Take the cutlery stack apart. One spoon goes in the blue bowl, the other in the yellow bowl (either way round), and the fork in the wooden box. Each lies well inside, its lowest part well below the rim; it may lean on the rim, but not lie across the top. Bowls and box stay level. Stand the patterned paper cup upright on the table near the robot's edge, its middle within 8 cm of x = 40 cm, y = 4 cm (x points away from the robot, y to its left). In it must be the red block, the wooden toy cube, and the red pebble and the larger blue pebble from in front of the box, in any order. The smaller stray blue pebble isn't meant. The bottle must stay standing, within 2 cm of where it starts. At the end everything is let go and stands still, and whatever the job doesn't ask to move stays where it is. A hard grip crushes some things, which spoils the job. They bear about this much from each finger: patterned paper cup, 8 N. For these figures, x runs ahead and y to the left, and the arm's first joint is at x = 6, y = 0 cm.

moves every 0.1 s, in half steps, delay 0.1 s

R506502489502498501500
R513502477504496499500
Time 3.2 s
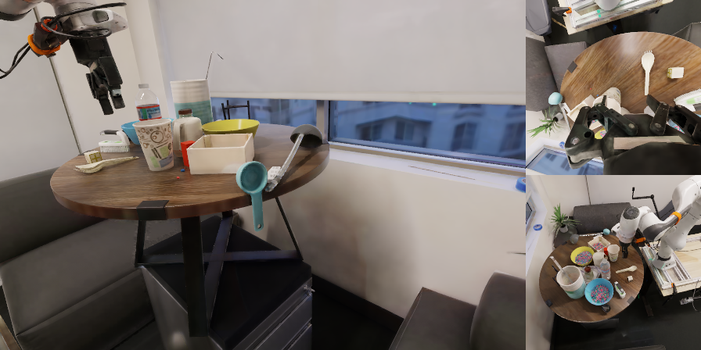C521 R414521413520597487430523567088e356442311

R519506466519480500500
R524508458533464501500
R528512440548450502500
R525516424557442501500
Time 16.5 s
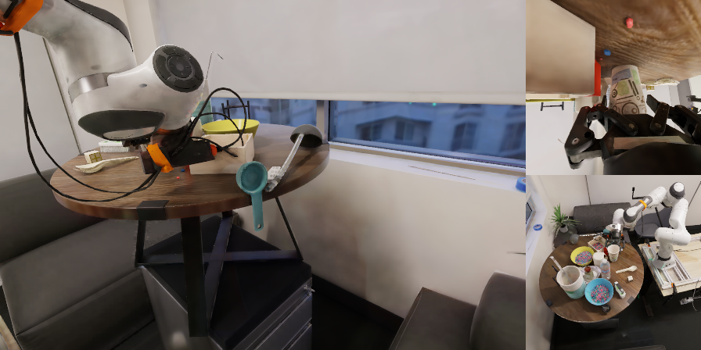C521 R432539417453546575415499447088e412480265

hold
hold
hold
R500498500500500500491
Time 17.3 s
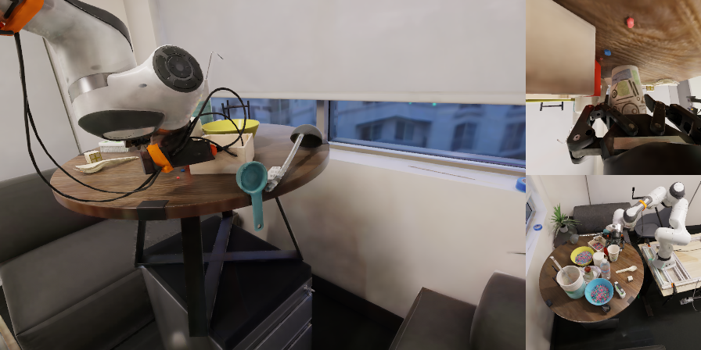C521 R432540417453546575415500447079e412479265

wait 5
R502486501
R500474500
R500460500
R496450499
R495446496
R493446491
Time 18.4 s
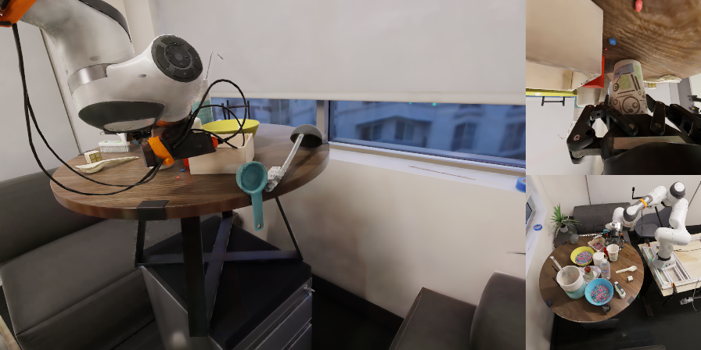C521 R433534419454546576415503447079e411479265

R493452485496500505500
R493458483496500505500
R494470481495500507500
R492480482495500507500
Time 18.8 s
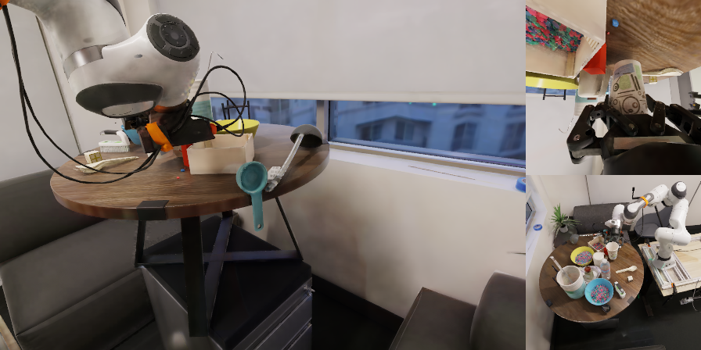C521 R433529419454546576415503447079e410478265

R492486482495498507500
R491490484496498505500
R491490484496498505500
R493490485496500505500
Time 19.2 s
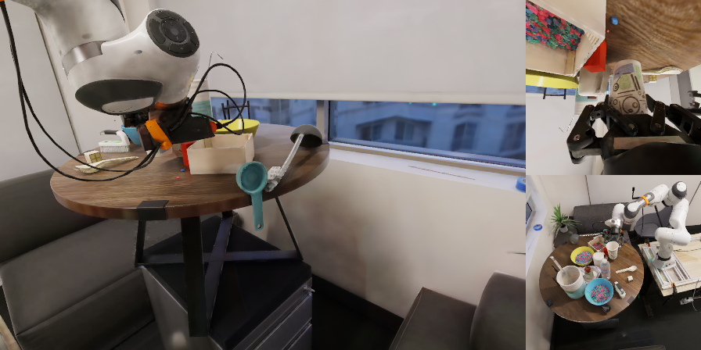C521 R433529419454546576415502447079e410478265

R495490485
R496492488
R496496492
R496498499
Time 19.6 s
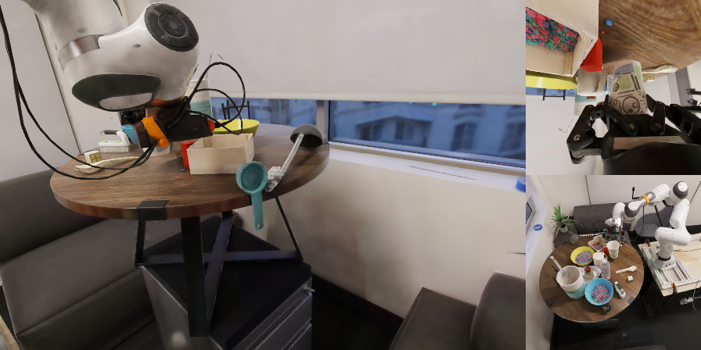C521 R433527417453547575415500447079e408477264

R496500501
R495500502
R495502502
R497502503
hold
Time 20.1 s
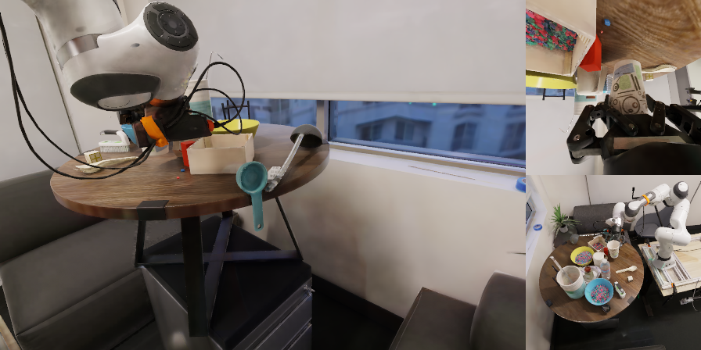C521 R432527417453546575415499447079e408478264

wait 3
R503502503
R493504485
R483504466
R469506438
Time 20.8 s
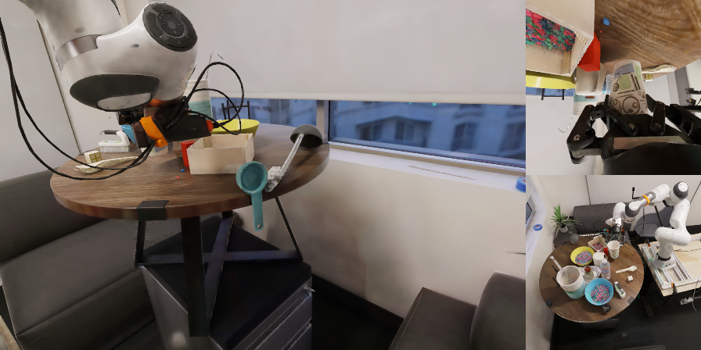C521 R431528416453547575415500447079e406479262

R458508415
R449508399
R445508393
R452520415
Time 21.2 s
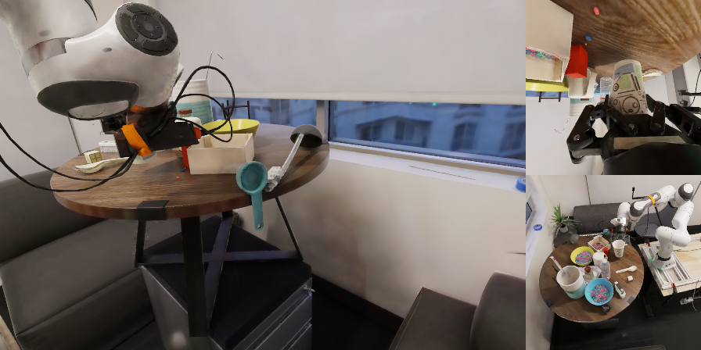C521 R426529404453547575415499447079e396481255

R461534437
R472540465
R481542482
R485540488
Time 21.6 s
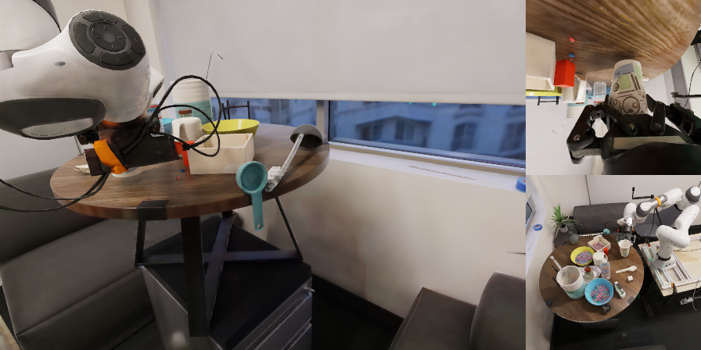C521 R421534397454547575414499448079e386485249

R490540488
R495530490
R499522491
R505514493
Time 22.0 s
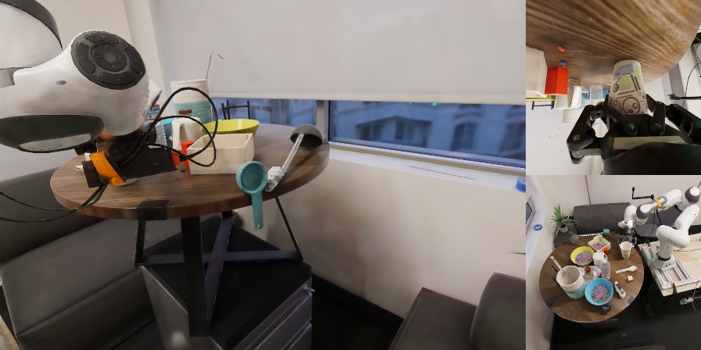C521 R419537396452547574415498447079e386486249

R506512494
R506512494
R506512494
R506510494
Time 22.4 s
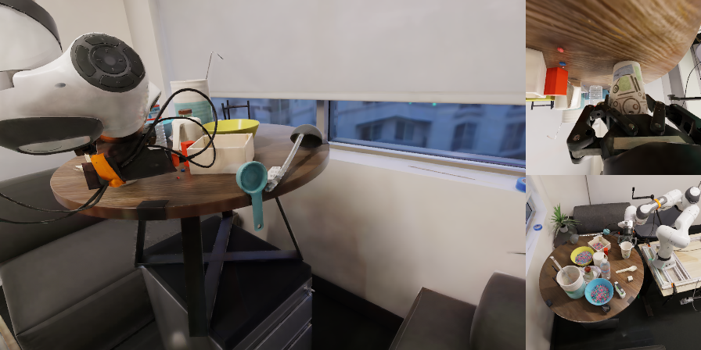C521 R419538396452546575415499447079e386486249

R504508495
R503506499
hold
hold
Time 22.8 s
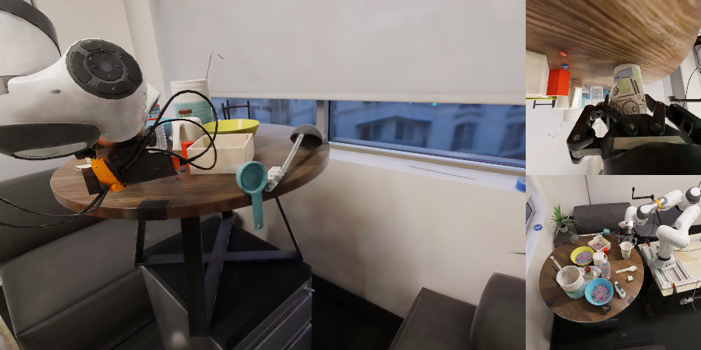C521 R420539395453546576415500447079e385486248

hold
hold
R496500499497498501509
R491500495497498501509
R501496479497498501507
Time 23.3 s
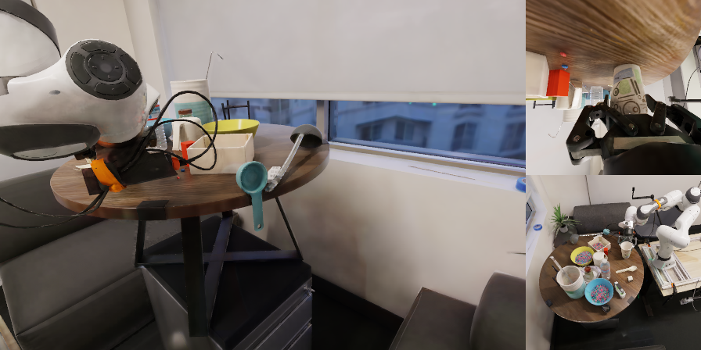C521 R420539395453546575415500447088e384486248

R514492462
R531486431496498499500
R549482407495496496500
R559476419490496492500
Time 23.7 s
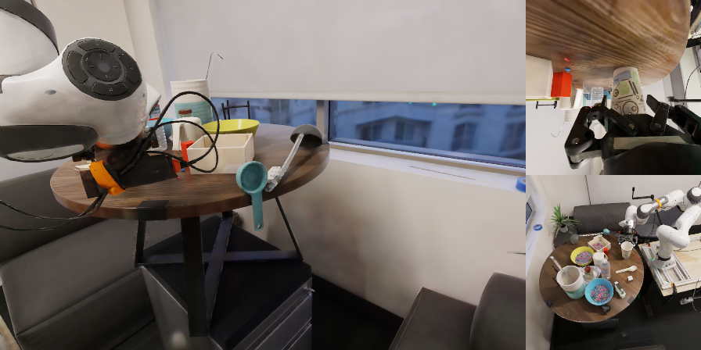C521 R423539389454547575415500448088e381486248

R563474442484494490500
R566470477471490481500
R572472501457486472500
R587470525443486464460
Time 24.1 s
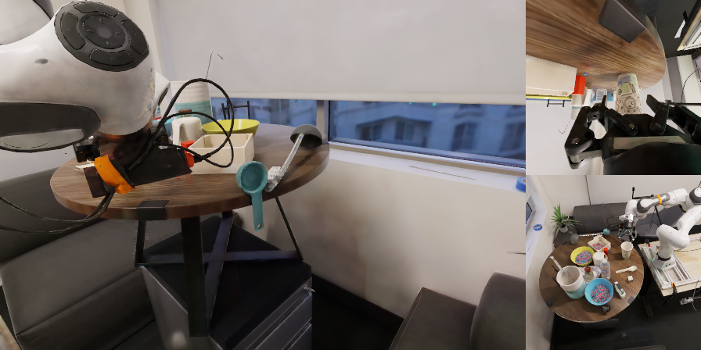C521 R432536383458553573415504448088e379483249

R602470541431486460460
R594474557429486462461
R584476569429488462471
R562482588428490459480
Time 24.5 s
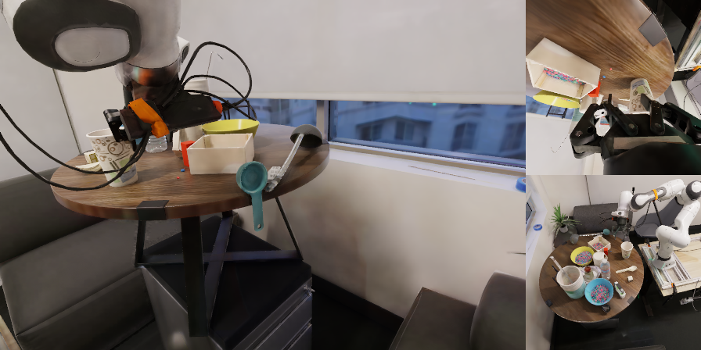C521 R446532390468579552420506440058e389467265

R546482602426492456489
R528484612427494455500
R518486615427496455500
R513486598436498460500
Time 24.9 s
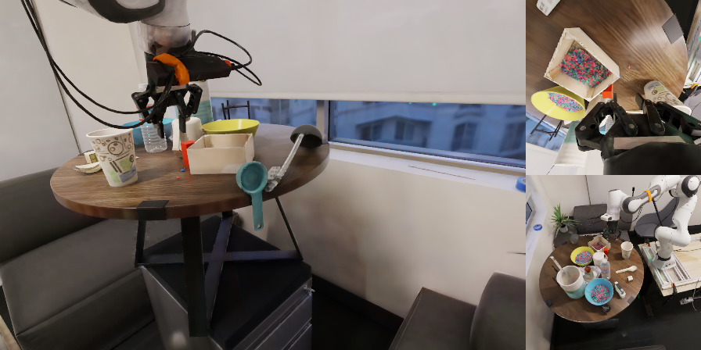C521 R449531406484596524425504434046e393451291

R515486578445500465500
R516486557462502476500
R515484541476506485500
R511480523486508493500
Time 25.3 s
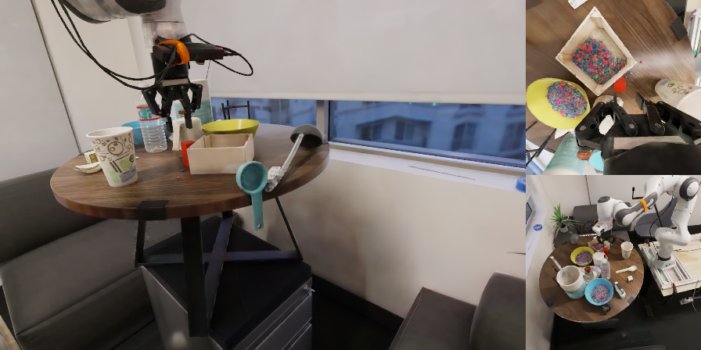C521 R450532417499600503428502431046e389443313

R502478511492508499500
R495478507497508503500
R490478505499508504500
R488478504499508504500
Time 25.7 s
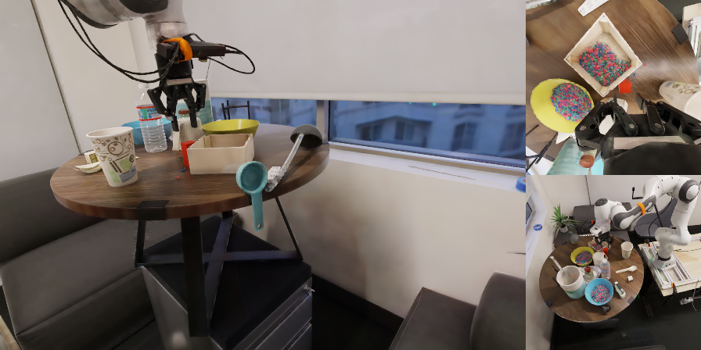C521 R452532418502600501428502431046e388442319

R488480504499506504500
R488482504499506504500
R490488505
R492494504
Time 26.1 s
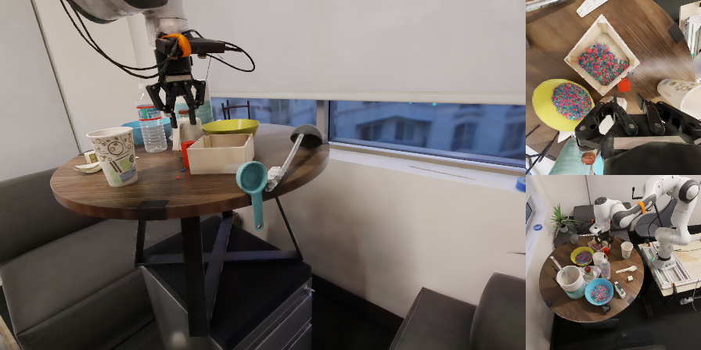C521 R451530419500600500426500432046e388442319

hold
hold
hold
hold
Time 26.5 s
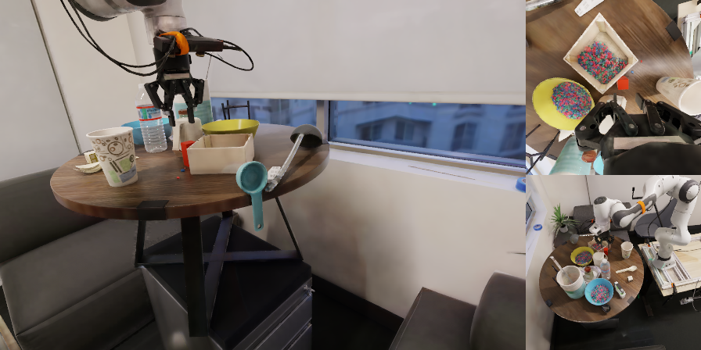C521 R450529419500600500425500433046e388442319

R499518496500472500500
R496534492500444500500
R497548490500448500500
R503556492503462499500
R510554497503478497500
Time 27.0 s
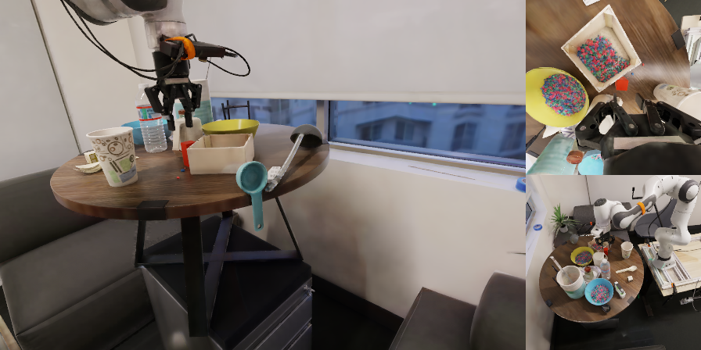C521 R449533418498600498439497421046e388442319

R513552498504486495500
R513546500504490495500
R511540504504490495500
R511530506505492498500
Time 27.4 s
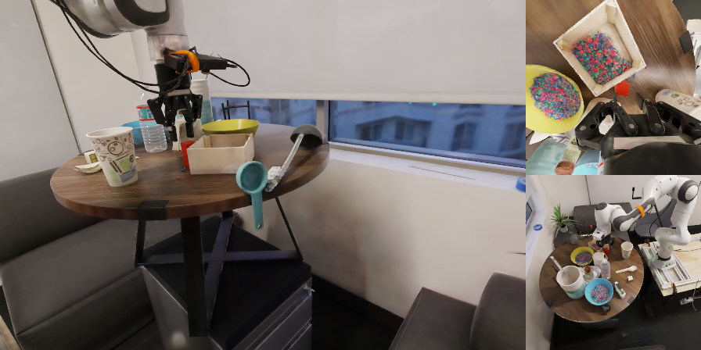C521 R450538417498600498441497419046e388442320

R509520505505492498500
R508514507505492498500
R505512508505492498500
R505512508505492498500
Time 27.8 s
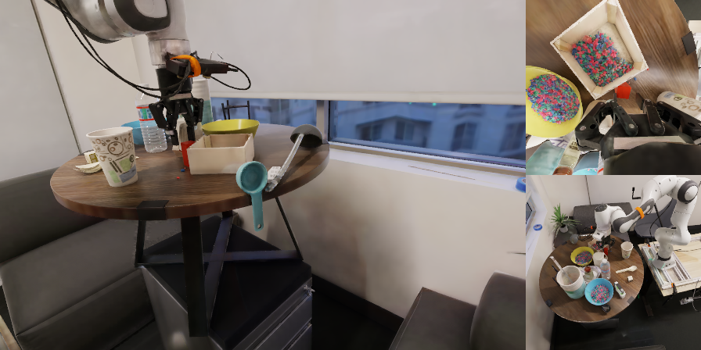C521 R450540416499600498441497419046e388442321

R505512508505492498500
R504510506505494498500
R503508503
hold
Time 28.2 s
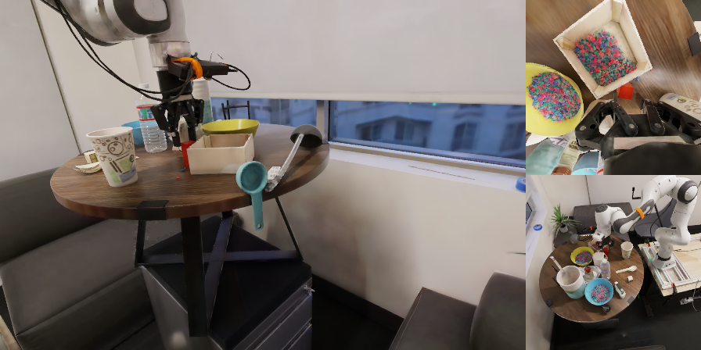C521 R451542417500600500444500417046e388442321

hold
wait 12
R499498496
R498498493
R498498493
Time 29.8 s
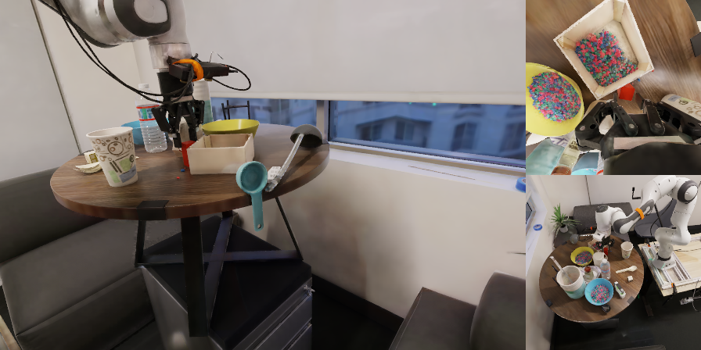C521 R451542417500600500444500417046e388442321

R498498493
R498500495498500499460
R498500495498500499460
R498502495498498499460
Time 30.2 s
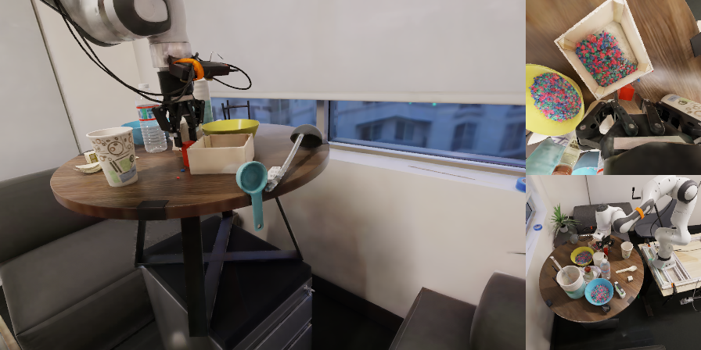C521 R451541417500600501444501417034e388442320

R498502495498498499466
R498502495498500499469
R498502495498500499469
R498502495497500501469
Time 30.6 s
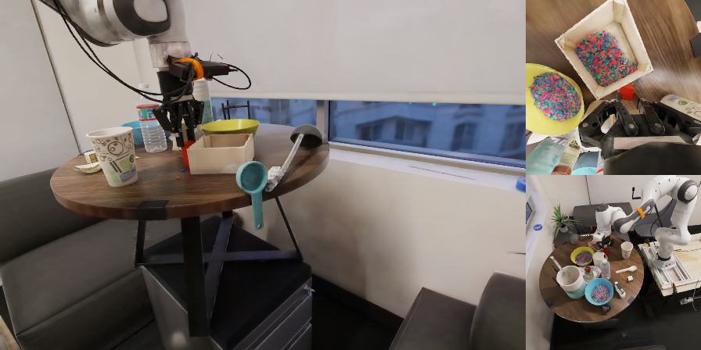C521 R451541417500600501444501417032e388442320

R497502497
R497502497
R497502497
R497502497
R494482498
R490462498497502501490
R479422493500516500490
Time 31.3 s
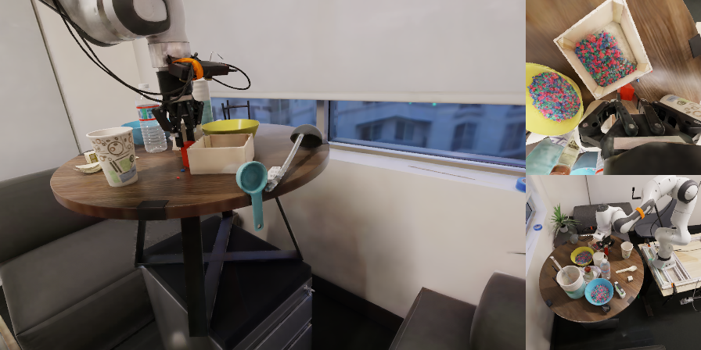C521 R450541416499600499445499417032e388442318

R474382490501528498490
R458350474503548499490
R447334458505560498490
R432336441505564498490
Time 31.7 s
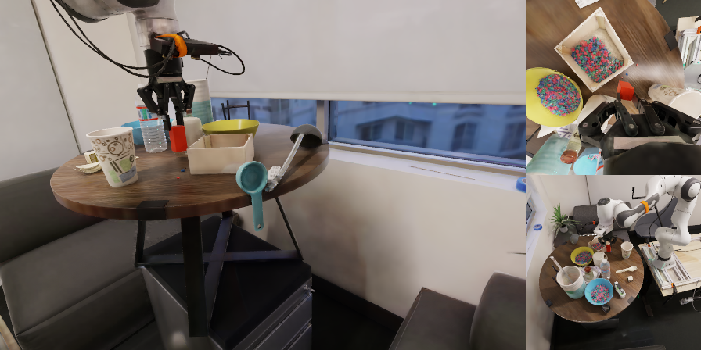C521 R444525413499600498431498428032e387443310

R421344431505562498490
R409362427505558498490
R403378427503554497490
R411414434503552499490
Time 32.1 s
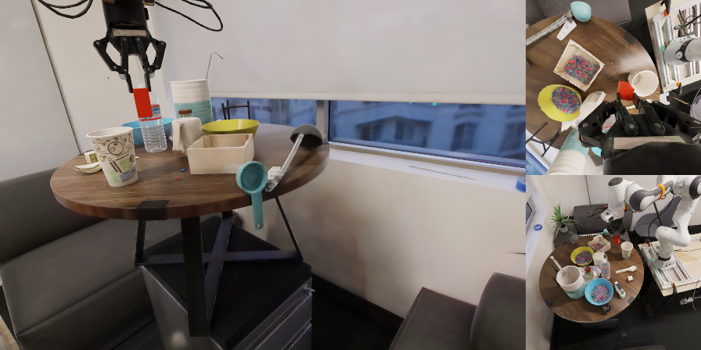C521 R431503402499600499413499451032e385446295

R420448444503552499490
R441516464502560501490
R455568477501568503490
R469610491502570505490
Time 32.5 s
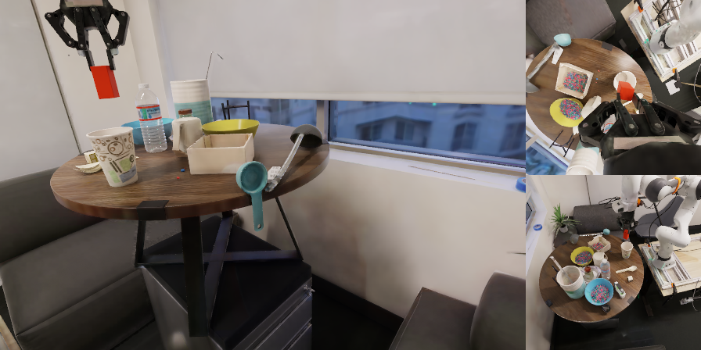C521 R422498393502600498403501477032e380449285

R480632508505570504490
R486628514505550504490
R488618515507530505490
R489604517508516503490
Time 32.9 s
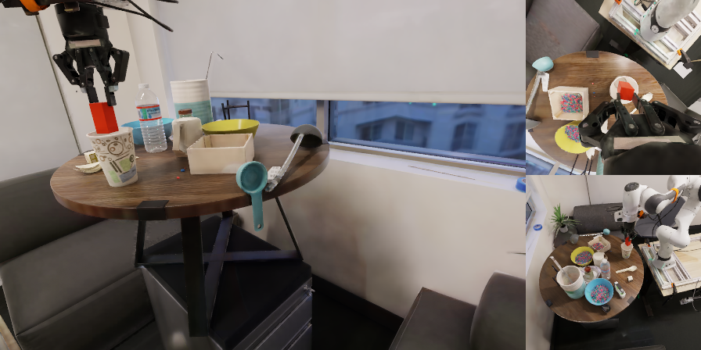C521 R421517391501600497400501503032e376449283

R491598518508508503490
R496582518508506503490
R500566517506506502490
R505542517506506502490
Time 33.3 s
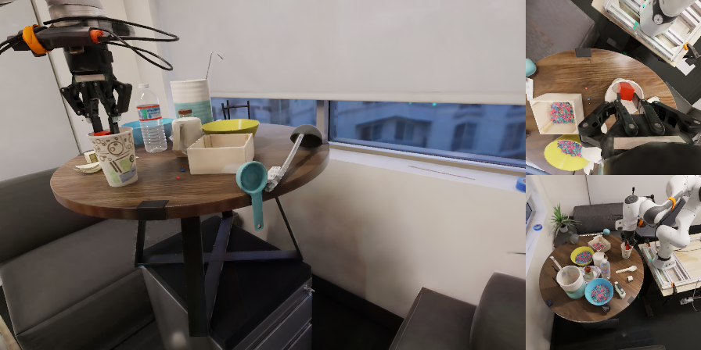C521 R418530392500600498400500505032e375449283

R509522516506504500490
R511510517504504499490
R511506517504504499490
R511504517
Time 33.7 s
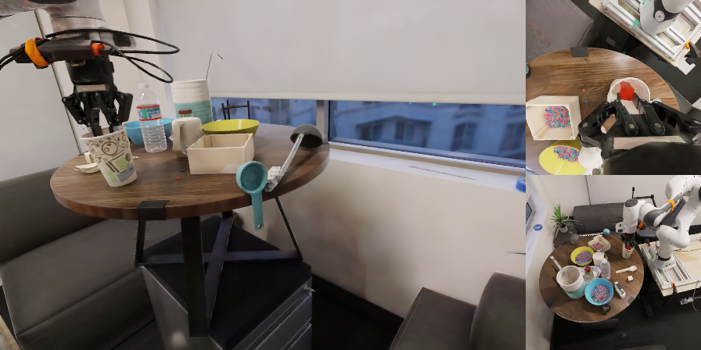C521 R418532392500600498400500505032e375449283

R511504517
R510506514
R507506511
R504504508
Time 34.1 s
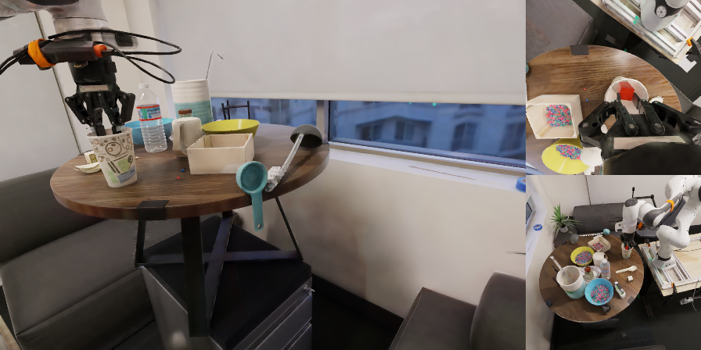C521 R419532393500600500400500507032e375449283

R501500504
hold
R499496502
R499496502
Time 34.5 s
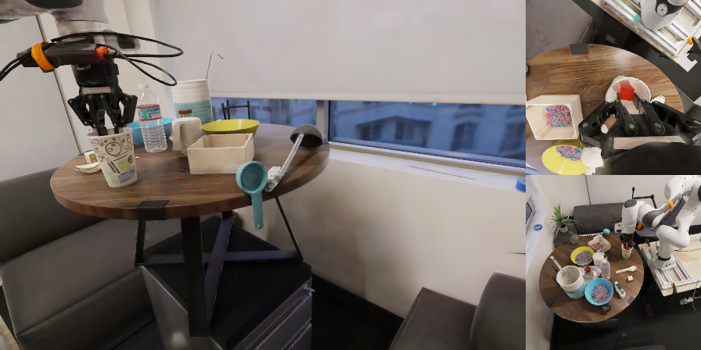C521 R420533394500600500400500507032e376449284

R499496502
R499496502
R499496502
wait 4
R499500497500500500514
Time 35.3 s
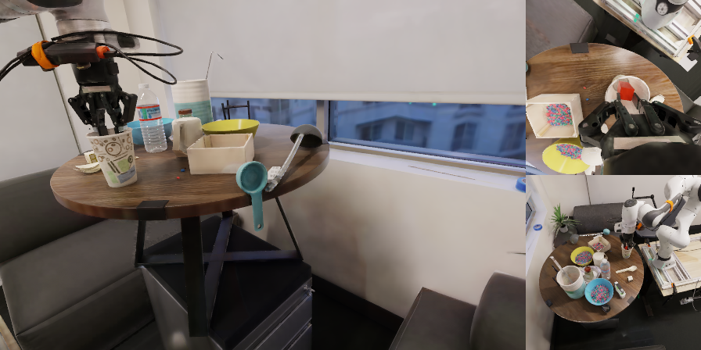C521 R420532394500600500400500507032e376449284

R499500497500500500507
R499500497500500500507
hold
hold
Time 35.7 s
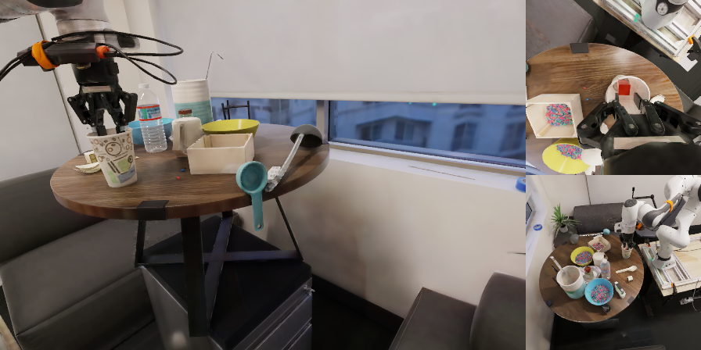C521 R420532394500600500400500507039e376449284

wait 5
R499480497
R499458497
R504440501500504500500
R508428507499506502500
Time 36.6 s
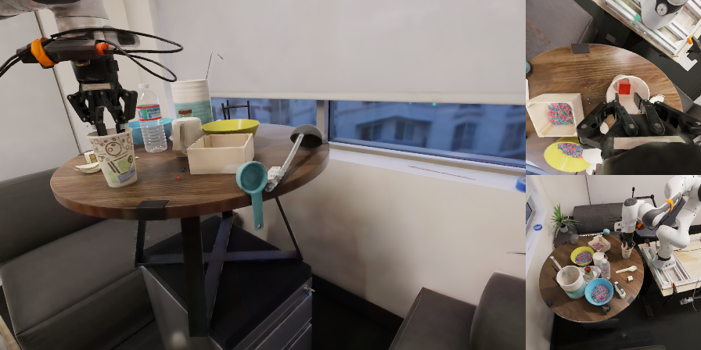C521 R421529394500600501400500508039e376449284

R522424521499532502500
R532424535497558501500
R544442543497572503488
R554460545494576504488
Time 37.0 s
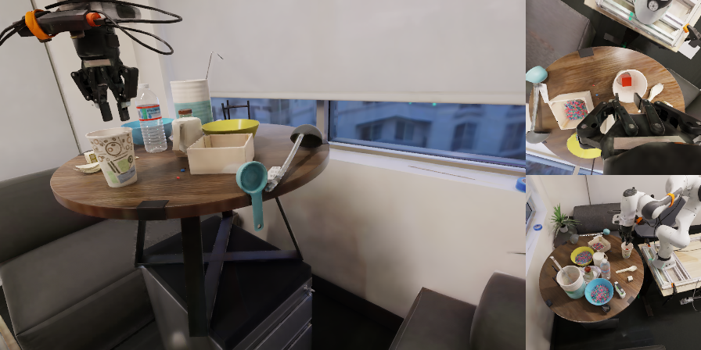C521 R425518396502600503404501529036e376448286

R563494542494582506491
R567518537494588506500
R573548533494596506500
R577568534497600503500
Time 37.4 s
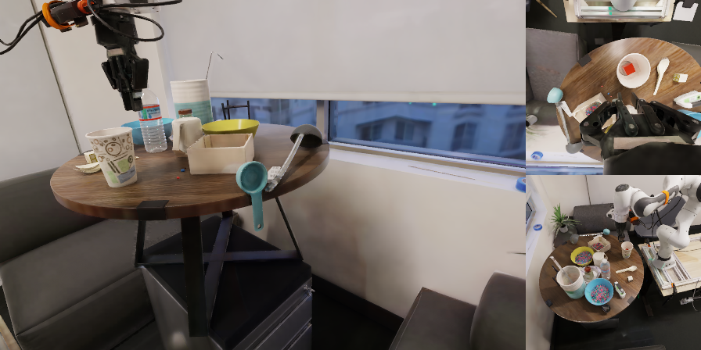C521 R435518400501600501425500567026e375444296

R568576531499590504500
R557576529499578502500
R544592525501574503500
R536608524501574503500
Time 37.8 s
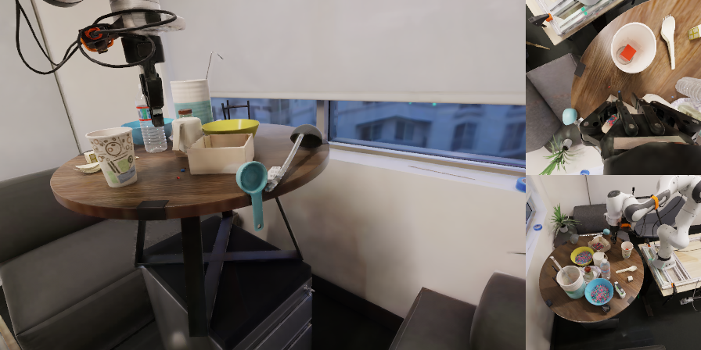C521 R443526402501600499456501590026e375442305

R523602519503562503500
R512588513501548503500
R505556510503530503500
R500532511503516503500
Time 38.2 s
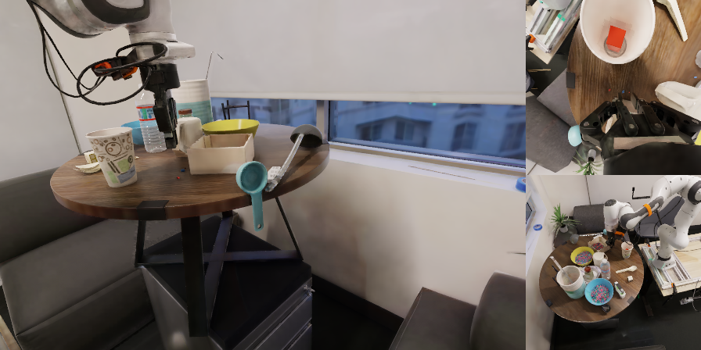C521 R448539403501600498484502599026e376441312

R498516510506508502500
R498512510506506502500
R497512509504504501500
R495512509503504503500
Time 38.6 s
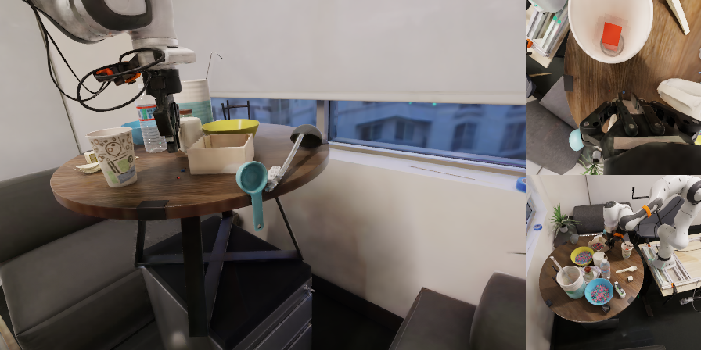C521 R448541403501600499488501599026e376441314

R495512507
R499510504
R501506503
hold
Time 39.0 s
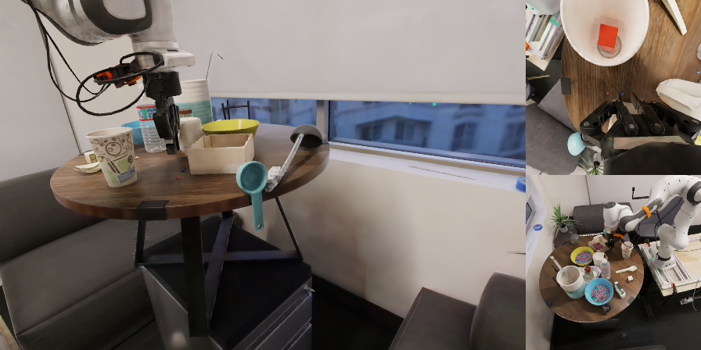C521 R447542404500600500490500600026e376441315

hold
hold
hold
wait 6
R504514499
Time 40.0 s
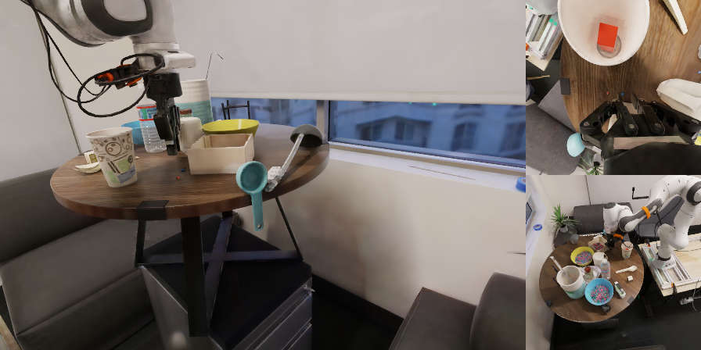C521 R447542404500600499490501599026e376441315

R506532500
R509556499
R511578498
R512572496
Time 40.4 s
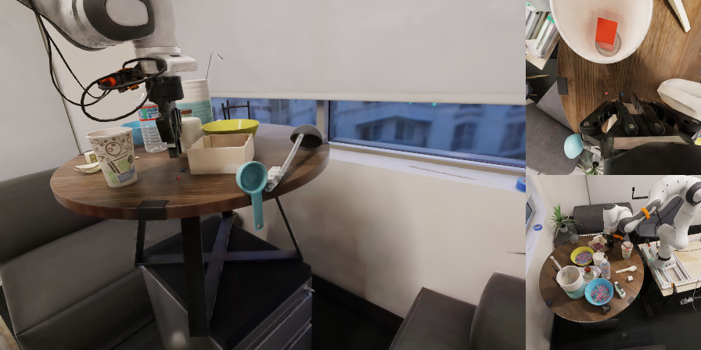C521 R448547405500600500489500599026e377441317

R510556495
R508538496
R504528495
R502518494
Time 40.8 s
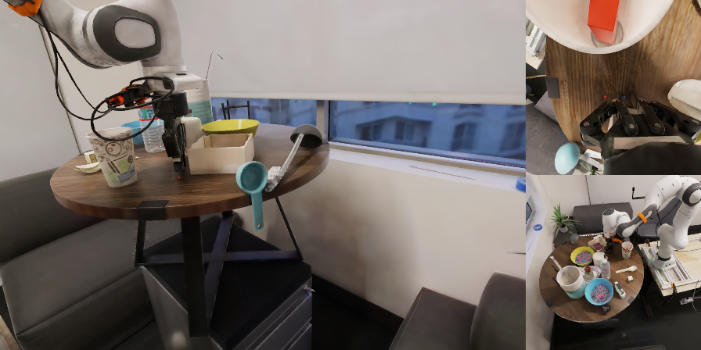C521 R449553405500600499489501599026e378441321

R500514494
R500512494
R500512494
R500512494
R498512493
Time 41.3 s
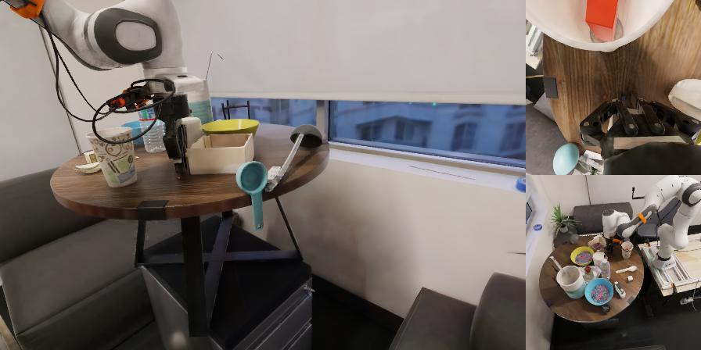C521 R450554405500600500489500599026e379441322

R498510493
R496510494
R496510494
R494510494
R494510494
R494510494
R494510494
R494506494
R494502494
R494502494500500500474
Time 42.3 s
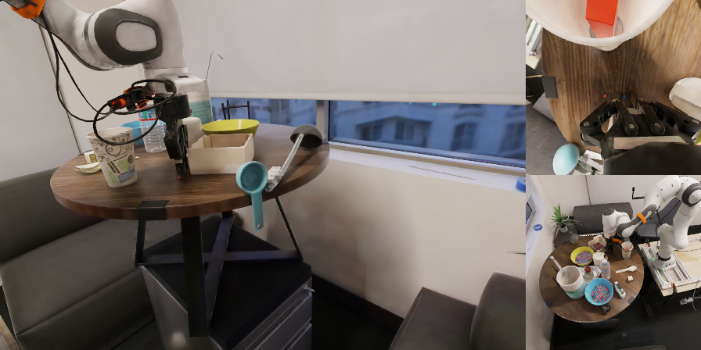C521 R450554405500600500490500599026e379441321

R494502494500500500474
R494502494499500502477
R493502491499500502486
R493502491497500501495
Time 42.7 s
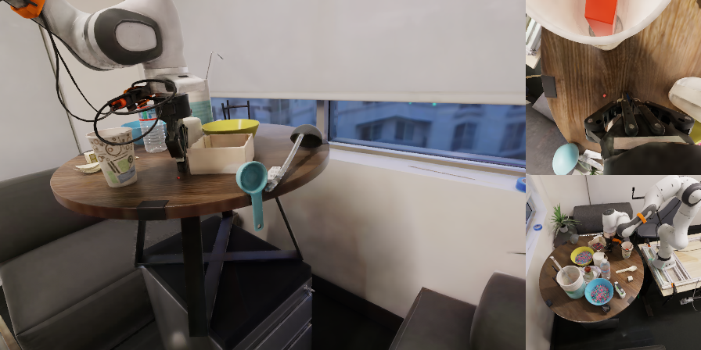C521 R450554405501600501490499599006e379441321

R492502493497500501494
R492502493497498501495
R492502493
R492502493
R492502493
R493502495
